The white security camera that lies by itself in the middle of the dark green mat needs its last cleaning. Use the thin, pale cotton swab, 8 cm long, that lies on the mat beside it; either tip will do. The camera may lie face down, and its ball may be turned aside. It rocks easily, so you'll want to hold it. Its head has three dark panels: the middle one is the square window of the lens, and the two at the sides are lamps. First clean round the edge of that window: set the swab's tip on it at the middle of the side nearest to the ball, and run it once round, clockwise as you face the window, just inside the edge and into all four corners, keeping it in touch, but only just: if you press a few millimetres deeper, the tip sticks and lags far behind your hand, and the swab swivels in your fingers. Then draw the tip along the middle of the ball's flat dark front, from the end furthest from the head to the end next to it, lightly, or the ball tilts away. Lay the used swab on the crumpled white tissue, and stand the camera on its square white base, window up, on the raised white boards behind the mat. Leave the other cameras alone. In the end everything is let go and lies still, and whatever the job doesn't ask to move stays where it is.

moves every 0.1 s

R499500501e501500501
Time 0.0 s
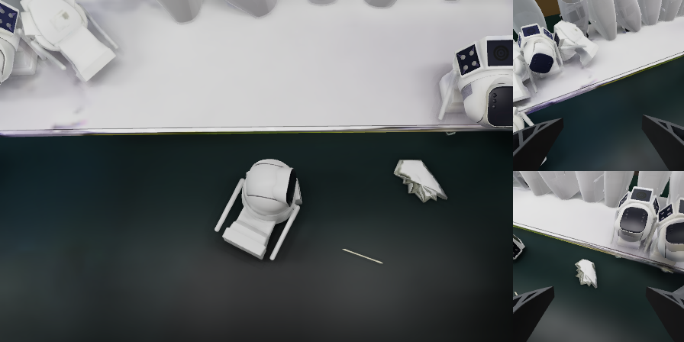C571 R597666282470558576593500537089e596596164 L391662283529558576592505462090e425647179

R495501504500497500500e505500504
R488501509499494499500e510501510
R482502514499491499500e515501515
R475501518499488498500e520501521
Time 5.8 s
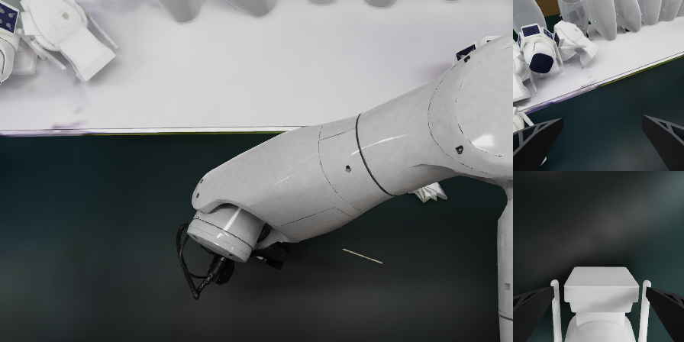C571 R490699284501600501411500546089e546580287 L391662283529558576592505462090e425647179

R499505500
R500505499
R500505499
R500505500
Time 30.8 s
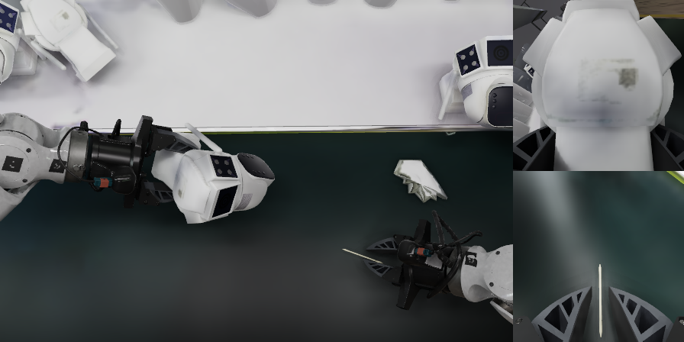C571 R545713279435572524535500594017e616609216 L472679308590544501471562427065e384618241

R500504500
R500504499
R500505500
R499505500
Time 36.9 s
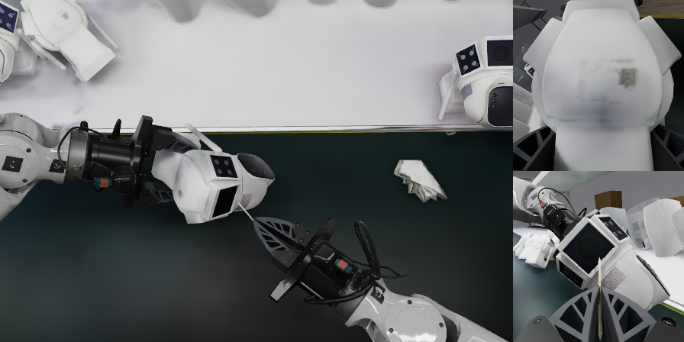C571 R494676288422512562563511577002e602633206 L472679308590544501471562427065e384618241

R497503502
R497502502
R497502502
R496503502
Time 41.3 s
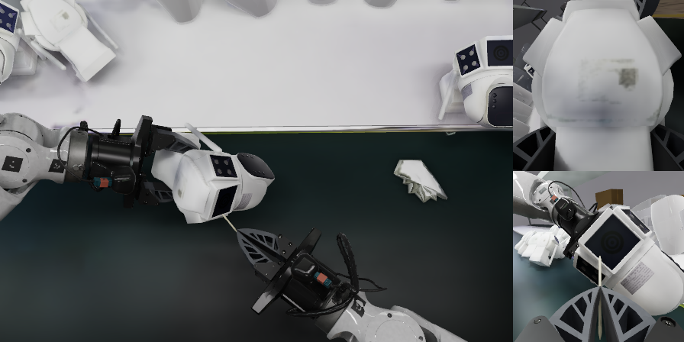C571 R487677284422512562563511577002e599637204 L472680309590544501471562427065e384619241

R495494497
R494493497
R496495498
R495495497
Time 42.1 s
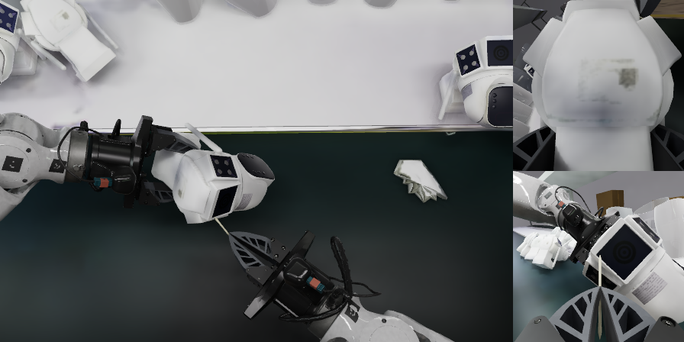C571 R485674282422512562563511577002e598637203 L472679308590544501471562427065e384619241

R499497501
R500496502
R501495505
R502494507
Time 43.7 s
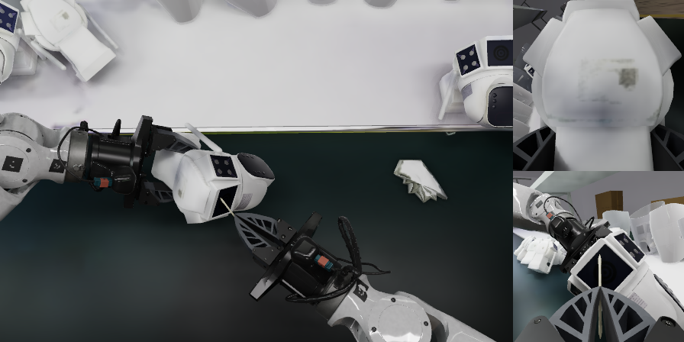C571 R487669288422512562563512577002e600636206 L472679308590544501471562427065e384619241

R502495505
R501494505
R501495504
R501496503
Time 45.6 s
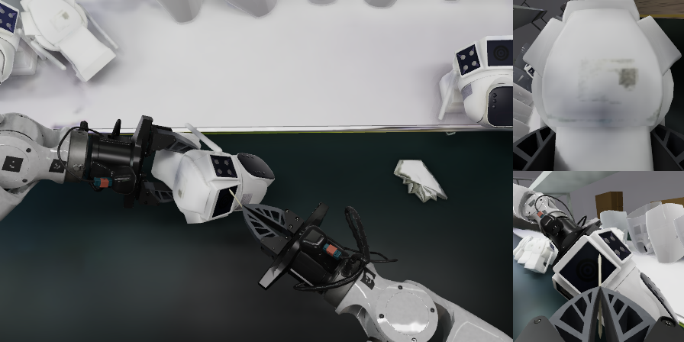C571 R490671292422511561562511577002e600636207 L472679308590544501471562427065e384619241

R504507503
R503506502
R503505502
R504506502
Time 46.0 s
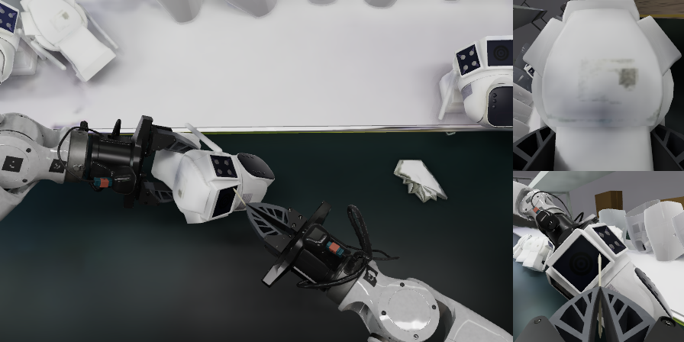C571 R491673293422512561563511577002e600636208 L472679308590544501471562427065e384619241

R504506503
R504506503
R503504502
R501503501
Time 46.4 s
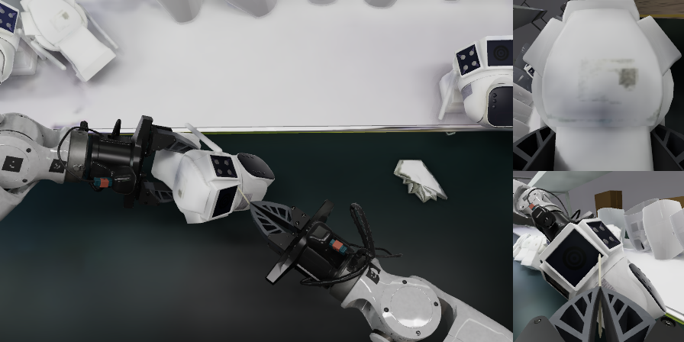C571 R492675294422512561563511577002e600636208 L472679308590544501471562427065e384619241

R499503499
R498505497
R498506496
R497506494
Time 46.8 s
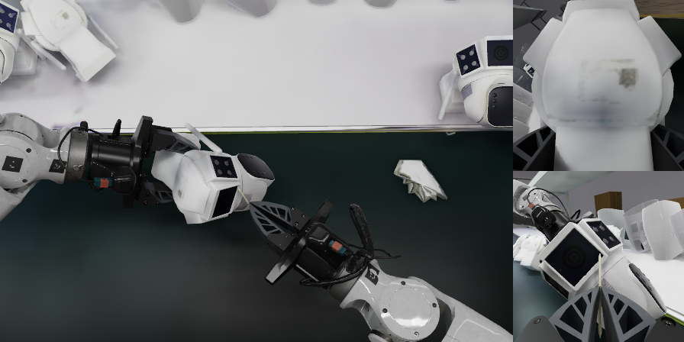C571 R492675294422511562563511577002e600636208 L472680308590544501470562427065e384619241

R497507493
R497506494
R498505496
R498505496
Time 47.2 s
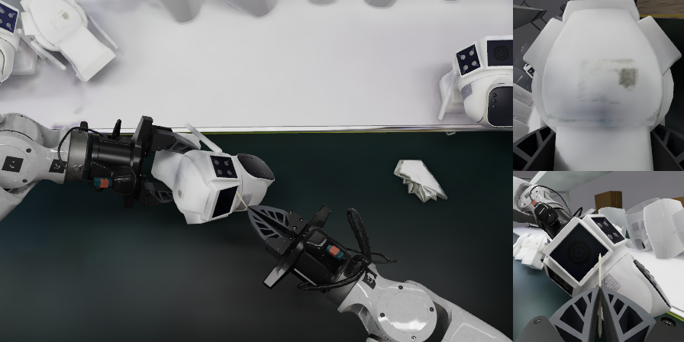C571 R491676292422511562563511577002e599637207 L472680308590544501470562427065e384619241

R498506494
R498505495
R498505496
R498505496
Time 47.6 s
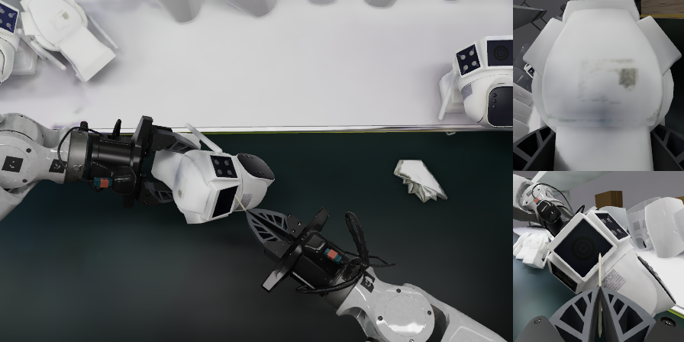C571 R491677291422511562563511577002e599637207 L472680308590544501471562427065e384619241

R498506495
R498505495
R499504496
R498505496
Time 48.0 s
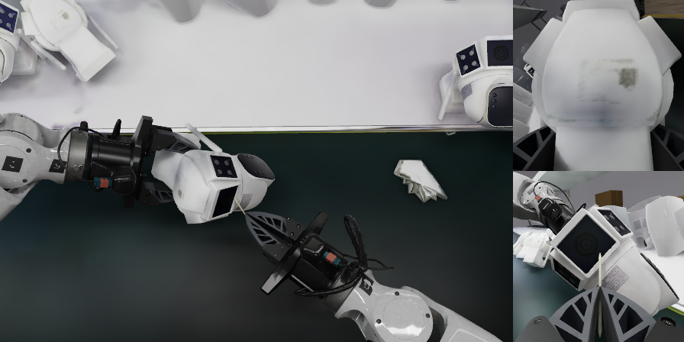C571 R491678290422511562563511577002e599637206 L472680308590544501471562427065e384619241

R498505495
R498504496
R499504497
R500503498
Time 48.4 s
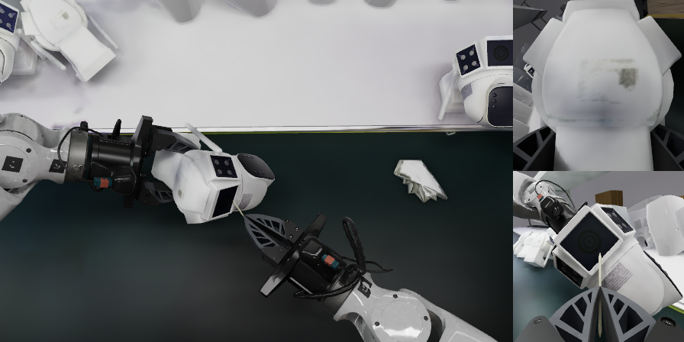C571 R490679290422511562563511577002e599638206 L472680308590544501471562427065e384619241

R500503498
R499503498
R499502498
hold
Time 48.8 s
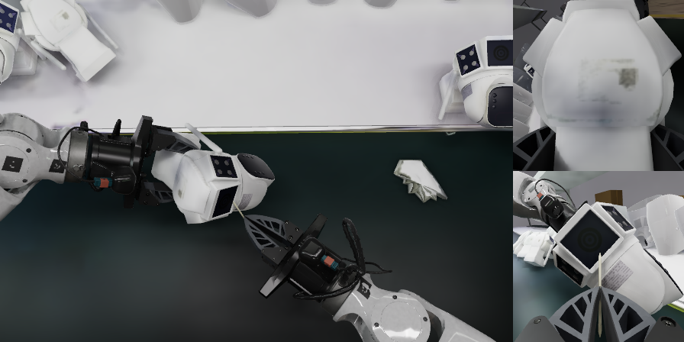C571 R490679289422512562563511577002e598638206 L472680308590544501471562427065e384619241

hold
hold
hold
R504499498
R508499497
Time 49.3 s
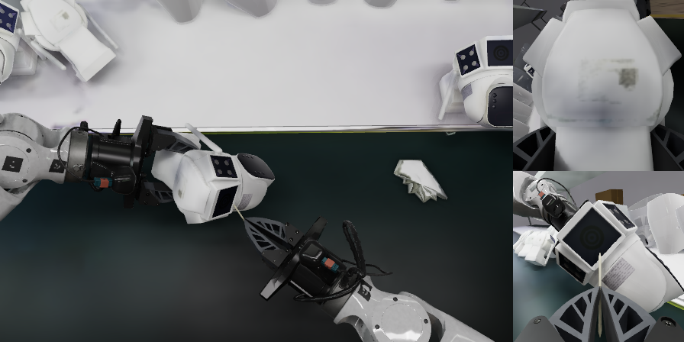C571 R491679288422512561563512577002e599637206 L472680308590544501471562427065e384619241

R511500497 L501498501504503501490
R511500498499500498500 L502497502508506502490
R511501499498500497500 L503495505512509503490
R511501500499501497500 L503495506514511503490
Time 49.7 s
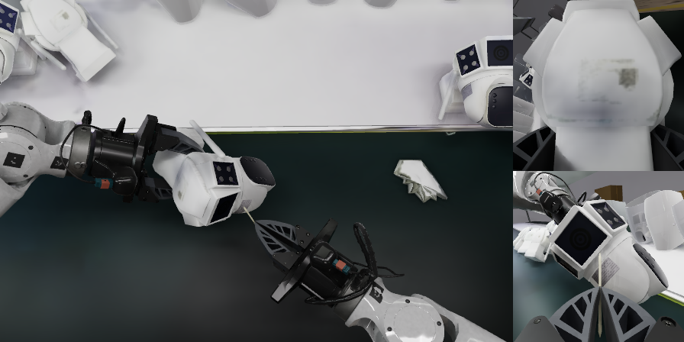C571 R495680288423515561563511577002e602634206 L473679309588547497461569439065e385619243

R511503501498501497500 L503494506514511503490
R510503501498501497500 L502494506514510503490
R510502502498501497500 L503494506514511503490
R510503501498501497500 L504494505514511503490
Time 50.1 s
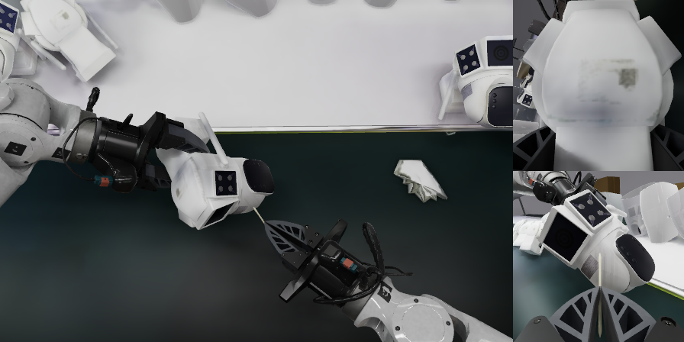C571 R499682288424520562565511576002e604631206 L474677310585553492449577461065e387619246

R510503502498501497500 L504494505515510503490
R510504502498501497500 L504493504515511503490
R509504503498501497500 L505494502514511503490
R509504503498501497500 L502494503514511504490
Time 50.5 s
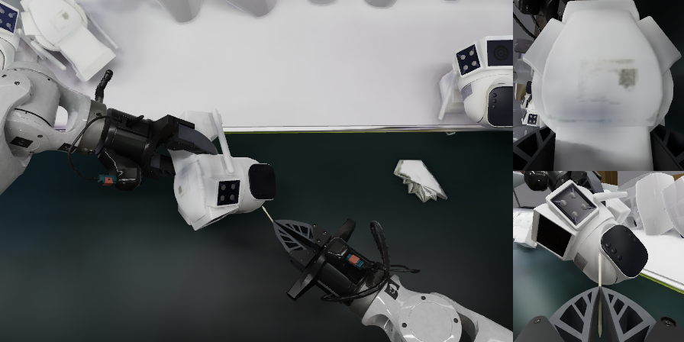C571 R502684288426526562566510574002e606629206 L476675311581558490442580486065e387615249

R509503504499501497500 L501493503515511504490
R509504504498501497500 L500493503515511505490
R508505504498501497500 L502493502514511504490
R507504504499501497500 L502494502514510503490
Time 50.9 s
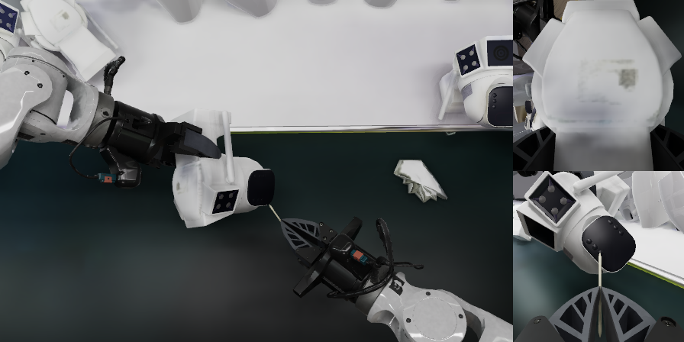C571 R505687289428531562567510573002e607627207 L477673311576564490437577512065e386609253

R505501504 L501496502509506502490
R504501504499500499500 L501497501508505502490
R505502505499500498500 L501497501510507503490e499488504
R505502505499501498500 L502495501509507502490e499486505
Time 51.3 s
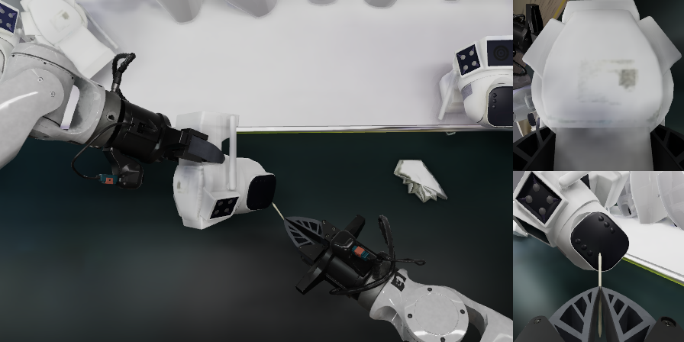C571 R507688290429534562568509573002e607627207 L478672310573568490436572527065e386607254

R505502504499501498500 L500496502509506502490
R504502504 L500497503509505502490
R504501505499500498500 L501498501508505502490
R503502504 L501496502507504501490e499486504
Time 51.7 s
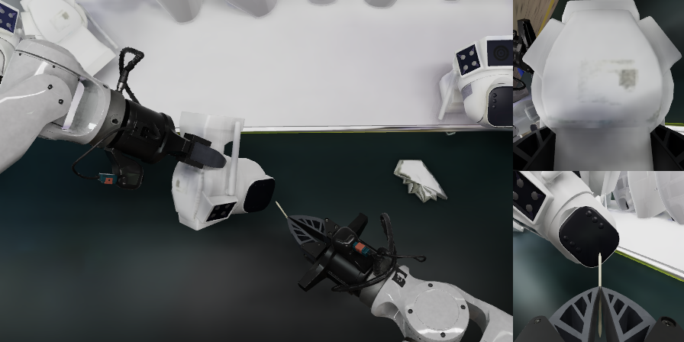C571 R508690291430537562569509572002e607627208 L479671310570571492437567540065e386604254

R502500504 L500497503504502501490e499484505
R502501504500501499500 L497499504
R501501505 L498499505
R501500505 L499500503
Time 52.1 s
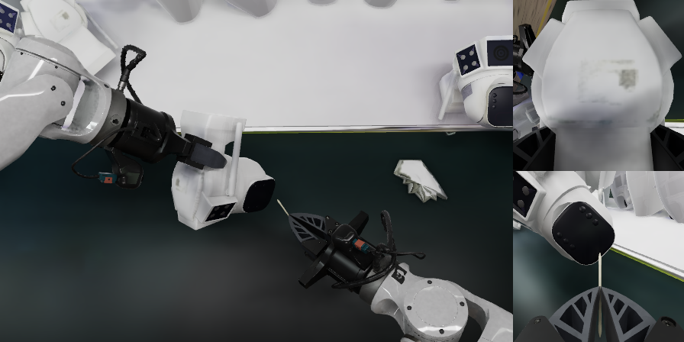C571 R509690292431538562569508572002e607627208 L479670310569571492437565542065e385600255

R501501504500500499500 L499500503e500489503
R500501504 L499501502e500487504
R499500504 L499499502
R499501504
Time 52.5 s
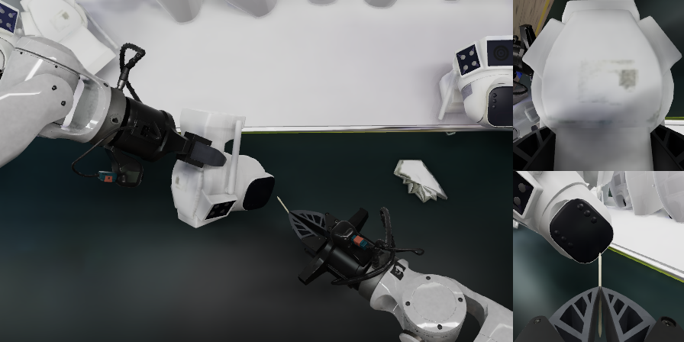C571 R509691294432539562570508571002e607628209 L479670311569572493437565543065e386598256

R498502503
R498502503
R499501502 Le501487504
Le501487504
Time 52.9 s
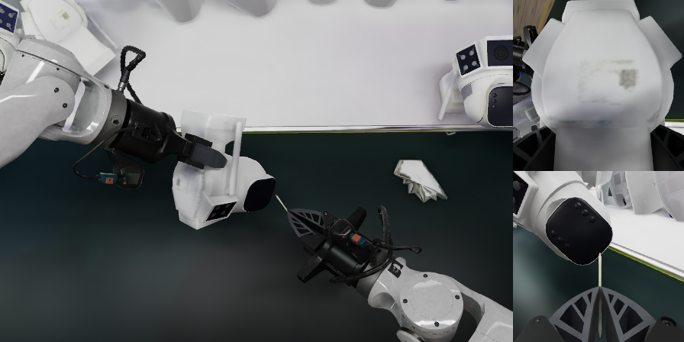C571 R508692294432539562570508571002e606629209 L479671310569572493437565542065e386596257

L499499501
hold
L499502499
L499501499
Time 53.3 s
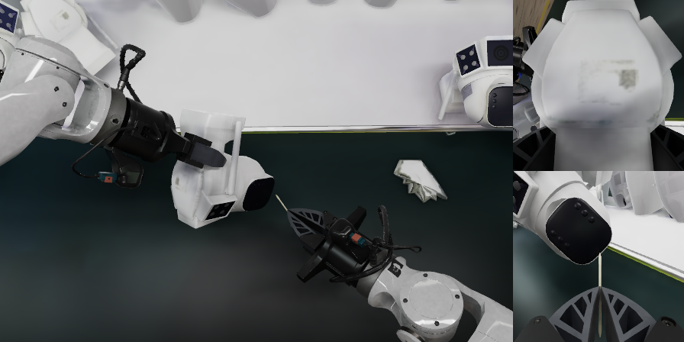C571 R508692294432539562569508572002e606629209 L479671311569572493437565542065e386595257

hold
hold
hold
hold
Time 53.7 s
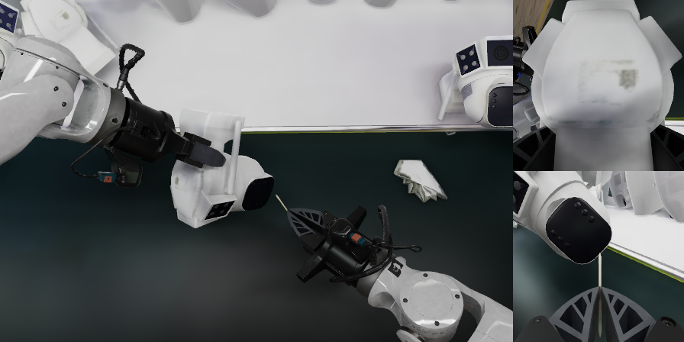C571 R508692294432539562569508572002e606629209 L479670311569572493437565542065e386595257

hold
R498499501
R497498502
R496498503
R496499503
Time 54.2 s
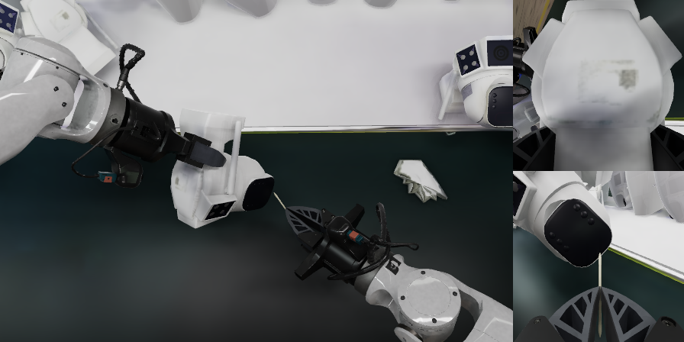C571 R507691295432539562570508571002e605630209 L479670311569572493437565542065e386595257

R497500502
hold
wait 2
R500501498
R499502497
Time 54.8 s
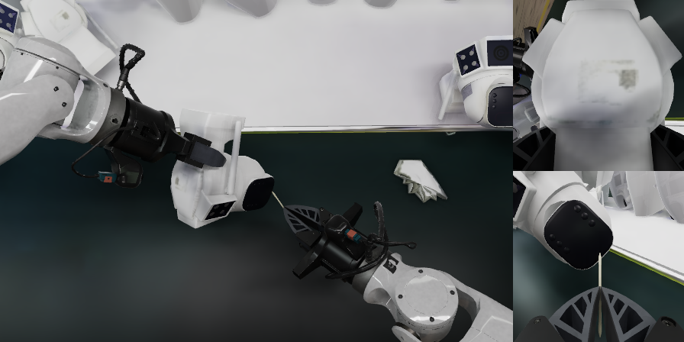C571 R507692296432538562569508572002e605631209 L479670311569572493437565542065e386595257

R499502498
R499502500
hold
hold
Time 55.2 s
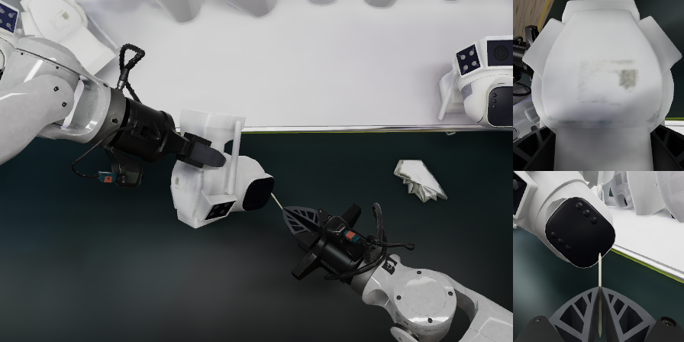C571 R506692295432539562569508572002e604631209 L479670311569572493437565542065e386595257

hold
hold
hold
R499500500
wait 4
R500500500
R500501500
R498499500
R497497499
R496496498
R495495498
R494494498
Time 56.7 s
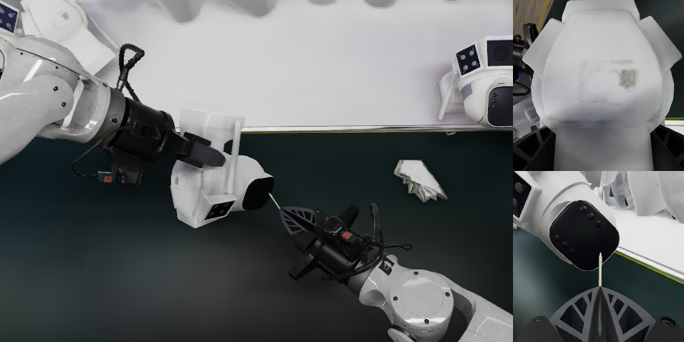C571 R505691295432539562570508571002e604631209 L479670311569572493437565542065e386595257

R495495498
R494494497
R494494497
R496496498
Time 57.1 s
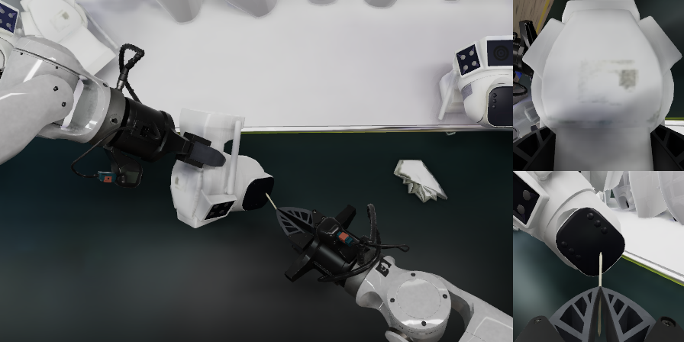C571 R504690294432539562570508571002e604632209 L479670311569572493437565542065e386595257

R495496498
R494495497
R494493497
R496495498
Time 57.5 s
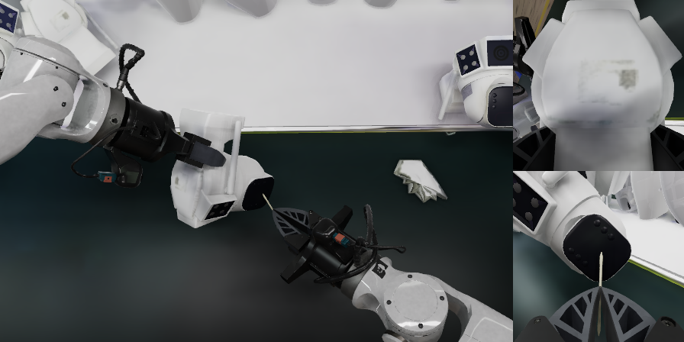C571 R502688294432539562569508572002e604632209 L479670311569572493437565542065e386595257

R496496498
R496496498
R495495497
R494494497
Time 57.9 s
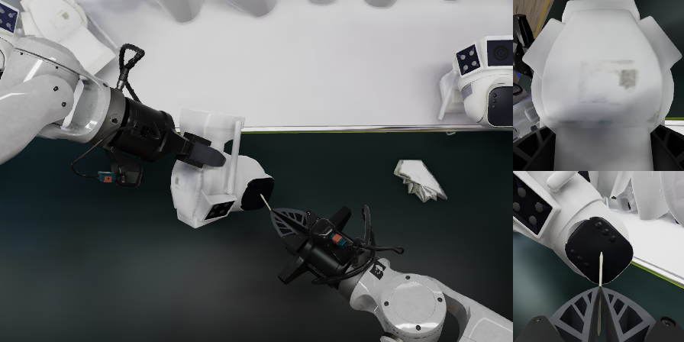C571 R501687293432539562570507571002e604632209 L479670311569572493437565542065e386595257

R494495498
R494495498
R495496498
R495495499
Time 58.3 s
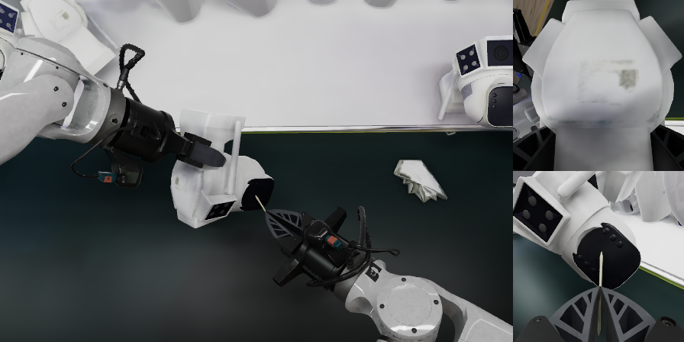C571 R499686292432539562569508572002e603632209 L479670311569572493437565542065e386595257

R496495499
R496495499
R496496499
R495496499
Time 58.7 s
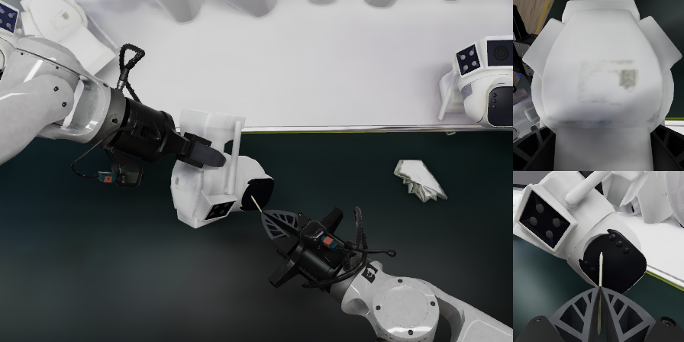C571 R497684292432539562569508572002e603633208 L479670311569572493437565542065e386595257

R496496499
R496496499
R496496499
R499494498
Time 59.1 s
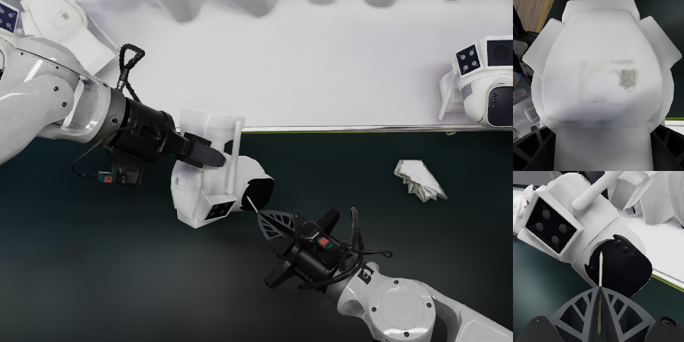C571 R496682291432539562569508572002e603633208 L479670311569572493437565542065e386595257

R502492497
R509485492
R514477489
R509484492
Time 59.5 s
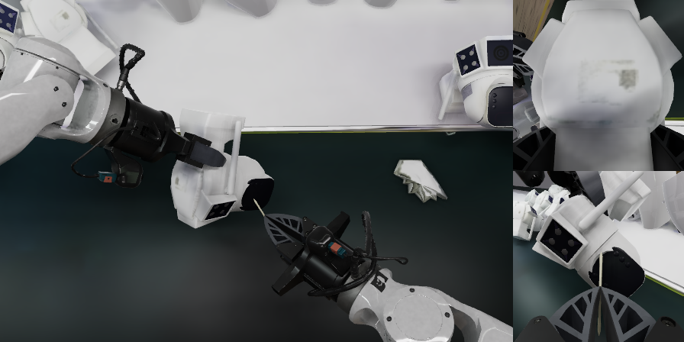C571 R499676288432538562569508571002e607628208 L479670311569572493437565542065e386595257

R504495497
hold
hold
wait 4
R504504499499500499500e501498500
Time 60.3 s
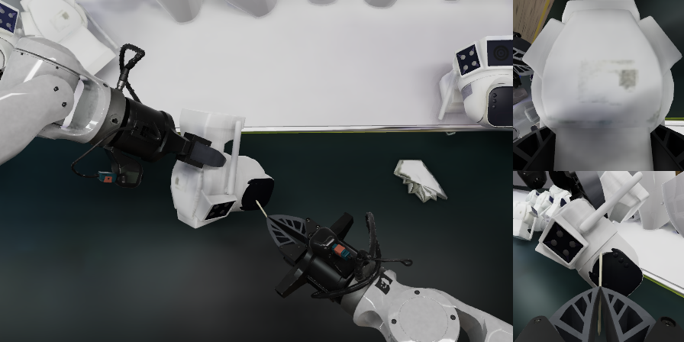C571 R500676288432539562569508572002e608625208 L479670311569572493437565542065e386595257

R514516497497500497500e505491500
R530532493494499493500e510482501
R548547489490499489500e514473502
R565554486488499486500e517464505
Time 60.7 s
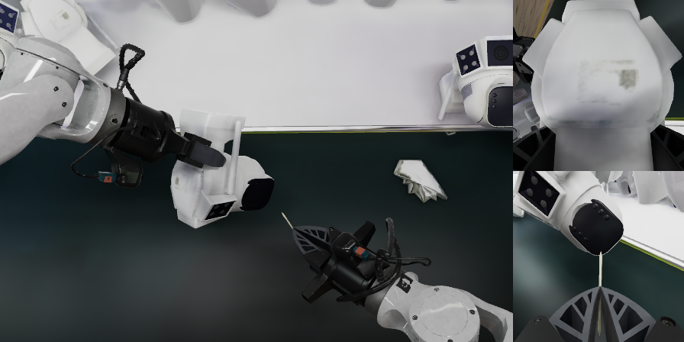C571 R513689285436552557570508571002e612617209 L479670311569572493437565542065e386595257

R579556485488498483500e517457510
R592552484487497481500e516452516
R600542487487497481500e513448523
R603530493488496481500e509447531
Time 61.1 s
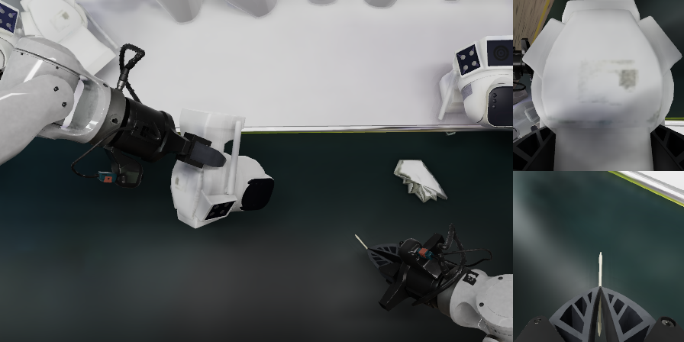C571 R549708280449575543568504573002e617599216 L479670311569572493437565542065e386595257

R599518502489494481500e503449539
R592506512491493482500e497452545
R575497524492491484500e490457555
R558490537495489486500e484465558
